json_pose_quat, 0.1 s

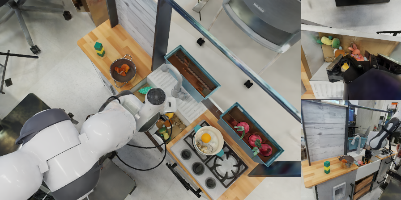R 641 -122 -52, 5 0 -100, 3 100 1, 58. Camera 422 -280 1064, 22 19 -96, 66 -75 0
{"arm": {"position": [0.641, -0.122, -0.052], "rotation": [0.024, 0.013, 1.000, 0.003], "gripper": 0.058}}

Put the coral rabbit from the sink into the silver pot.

{"arm": {"position": [0.647, -0.123, -0.075], "rotation": [0.033, 0.009, 0.999, -0.007]}}
